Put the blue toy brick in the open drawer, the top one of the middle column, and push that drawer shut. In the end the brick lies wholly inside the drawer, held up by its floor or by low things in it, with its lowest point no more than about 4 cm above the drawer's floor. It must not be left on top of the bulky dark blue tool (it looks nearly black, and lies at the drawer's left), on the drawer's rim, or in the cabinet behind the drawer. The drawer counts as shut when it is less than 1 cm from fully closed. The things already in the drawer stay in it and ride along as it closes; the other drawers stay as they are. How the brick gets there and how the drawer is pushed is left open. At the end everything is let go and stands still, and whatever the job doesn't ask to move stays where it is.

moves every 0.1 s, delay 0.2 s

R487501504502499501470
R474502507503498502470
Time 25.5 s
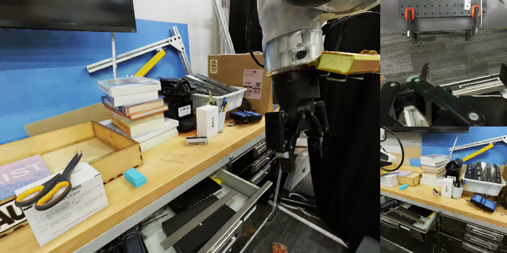C521 R547554314513595473415496448084e605454239

R461503511505497504472
R451504514506497504482
R447504515506498504491
R457503513504499503500
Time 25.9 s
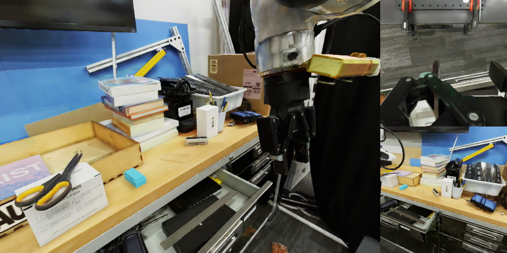C521 R541555316511597477416496445058e604454241

R457503513504499504500
R455503514504499504500
R450503515505499505500
R458502512504500504500
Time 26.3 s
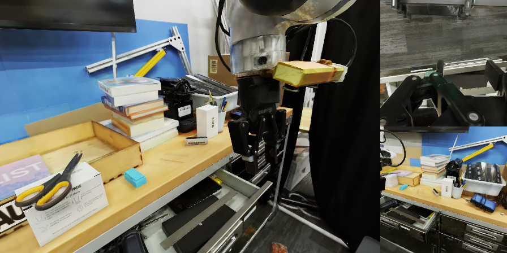C521 R529556320508598482419497442053e600452246

R456502512504499504500
R454503513505499504500
R449503515505499505500
R457503512504499504500
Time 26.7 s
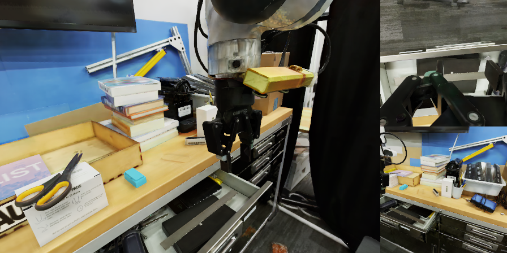C521 R518557324505599488420497440053e595451251

R457503513504499504500
R455503514505499504500
R450503516506499504500
R459503513505499503500
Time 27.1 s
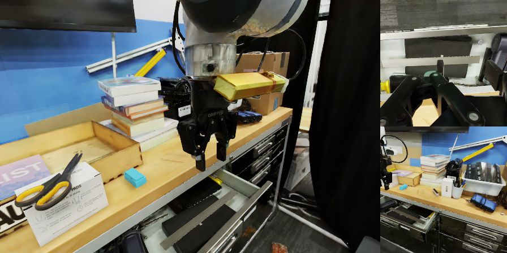C521 R506558327501600493422496437053e590451256

R458504515505499503500
R457504517506498503500
R452504519507498503500
R460504516506498502500
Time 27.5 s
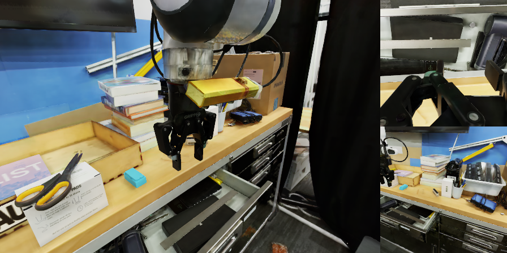C521 R494559330496600497424495436053e584451261

R459506518506498503500
R458508522507498503500
R455509525507498504500
R462508521506499503500
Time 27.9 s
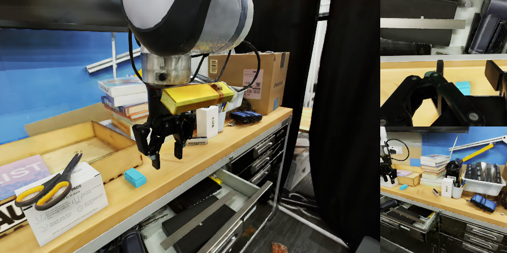C521 R482560334493600503426496433053e579453267

R462511523506499503500
R464512526506498503500
R465513527506498503500
R468512525505498503500
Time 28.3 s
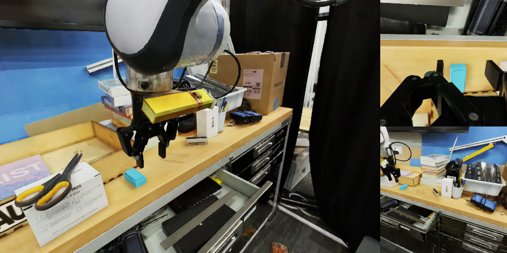C521 R472563340489599508428498431053e573455273

R475510520504499503500
R479508517504500502500
R483506516504500502500
R485505515504500501500
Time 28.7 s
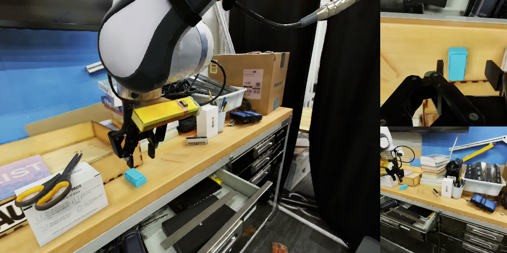C521 R465566346486598512429498429053e567457279

R487504513503500501500
R489504512503500501500
R490504512503500501500
R490504512503500501500
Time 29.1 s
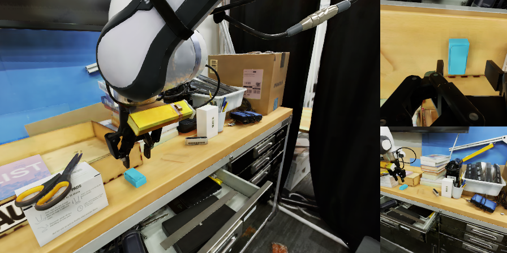C521 R461568349484598514430499429053e565459281

R491504513503500501500
R492503511503501501500
R494502509
R496501506
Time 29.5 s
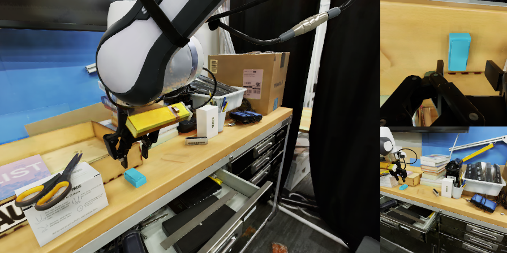C521 R459569351483597515431499428053e563460283

R497499505
R498499505
R498499504
R499500503
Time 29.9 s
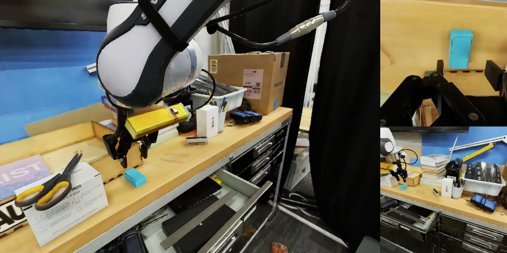C521 R459570352483597516430500428053e563461284

hold
hold
hold
hold
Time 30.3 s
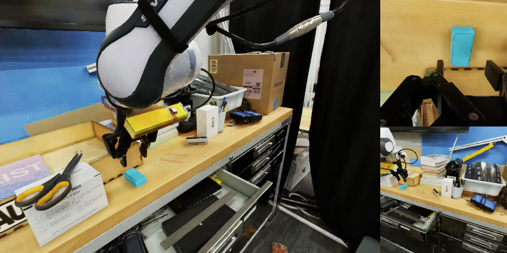C521 R458570353483597517430501429053e562461284

R500505499
R500510498
R499520497
R499529497
R499533498
R499534500
R500527500
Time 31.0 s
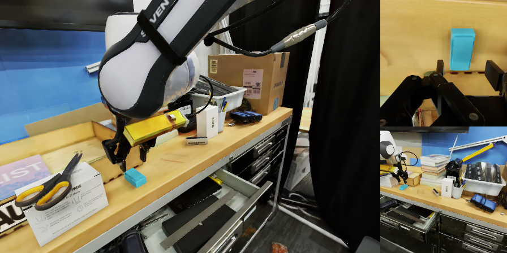C521 R457574353483597518430501429053e560462286

R501520501
R501513500
R501509500
R501505500500499500460
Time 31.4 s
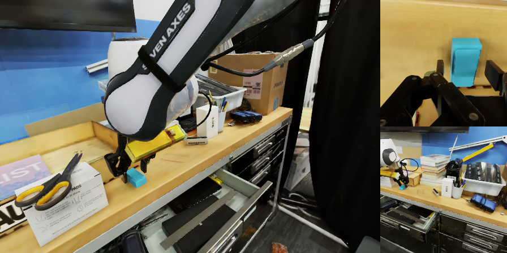C521 R456583354483597517430500429053e557465289

R501502500500499500460
R501500500500499500460
R501499500500499500460
R501499500500499500467
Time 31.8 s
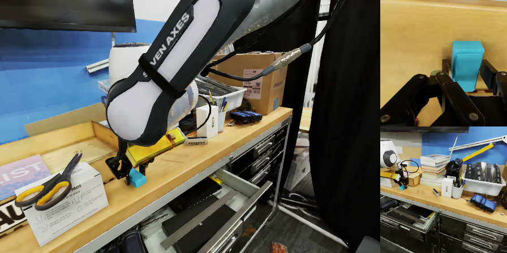C521 R456585354483597517430500429037e556466289

R502499500500499500468
R502499500500499500468
R502499500
R502499500
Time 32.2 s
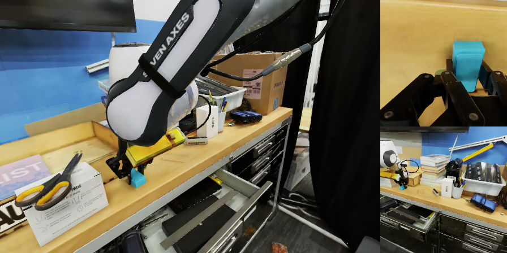C521 R456585354483597517430500429032e556466289

R502500500
R502499500
R504491497
R507482495
R518468486496503500490
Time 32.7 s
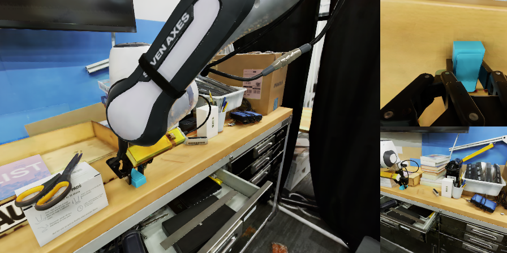C521 R456585354483597517431501428032e557466289

R530456477492505498490
R536456472490506498490
R538459470490505497490
R529473475492504498490
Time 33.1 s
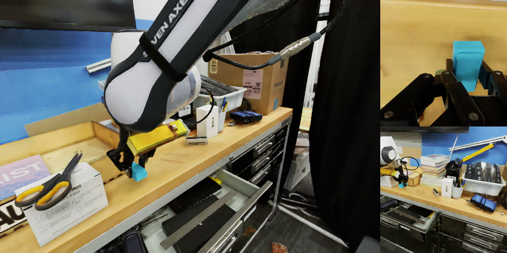C521 R459578353483597515429499430032e560463287

R520487480494502498490
R512497485496501499490
R508502487497501499490
R506503489497500499490
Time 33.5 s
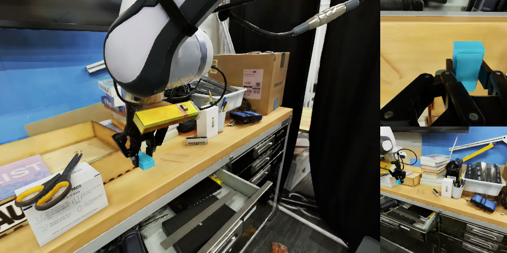C521 R465568349485598511426496432032e566458281

R505501490497501500490
R504499492
R504497495
R503497497
